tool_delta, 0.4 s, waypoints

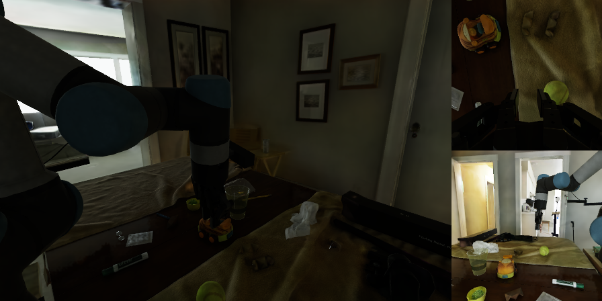R -39 274 443, -4 98 20, 59 18 -79, 26. Camera 477, 0 26 96, 100 2 0

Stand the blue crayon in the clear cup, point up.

R543415557517500431500
